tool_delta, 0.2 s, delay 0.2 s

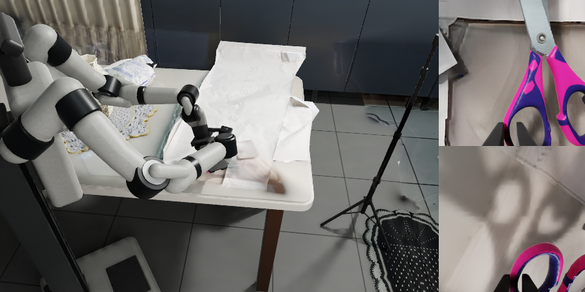R -26 945 900, -11 96 24, -36 -27 90, 6. L -32 945 959, 28 91 -31, -23 -25 -94, 7. Camera 985, 0 68 73, 100 0 0

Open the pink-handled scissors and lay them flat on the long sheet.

R542561508501498505494 L450460456485489538493
